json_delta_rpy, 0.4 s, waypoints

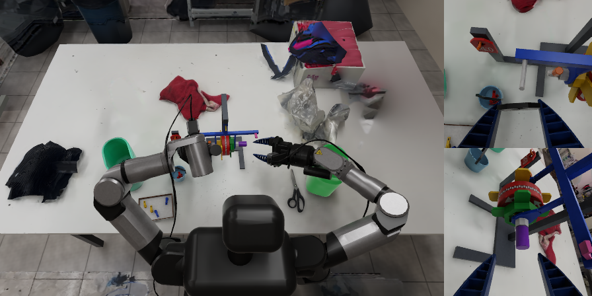R 454 -100 171, 41 82 -40, 67 3 74, 50. L 413 152 234, 54 12 -83, 21 -98 -1, 45. Camera -125 43 1157, 51 0 -86, -1 -100 -1

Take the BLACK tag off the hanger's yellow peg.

{"right": {"position": {"x": 0.2, "y": -0.1, "z": 0.1}, "rotation": {"roll": -0.2, "pitch": 0.1, "yaw": 0.0}}, "left": {"position": {"x": 14.6, "y": -0.1, "z": -0.2}, "rotation": {"roll": -1.1, "pitch": 2.6, "yaw": 0.4}, "grip": 0.29}}
